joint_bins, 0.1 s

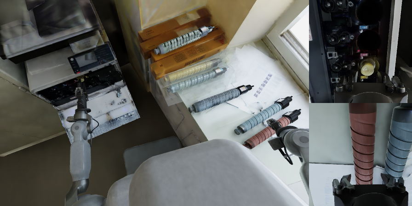R joints 19 -62 -61 134 -33 18 -61, 104 -628 45, 20 -46 -87, 97 24 9, 75. L joints 58 -60 -24 -90 -116 1 0, 649 310 15, 100 -9 0, 0 0 100, 51. Camera 113 3 839, 34 -9 -94, -26 -97 0

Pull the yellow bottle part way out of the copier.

126 127 137 128 137 130 124 218 124 128 129 131 128 129 128 146
